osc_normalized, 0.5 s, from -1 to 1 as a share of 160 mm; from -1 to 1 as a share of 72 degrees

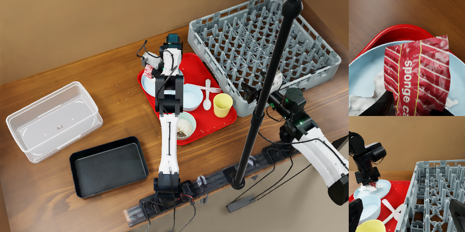R 239 -203 201, 97 23 -1, 23 -97 -11, 95. L 520 84 40, 36 31 -88, 69 -72 2, 28. Camera -374 388 1282, 47 -20 -86, -41 -91 0

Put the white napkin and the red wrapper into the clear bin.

[0.000, 0.000, 0.000, 0.000, 0.000, 0.000, -0.99, 0.071, 0.178, 0.439, -0.039, -0.094, 0.042, 1.00]
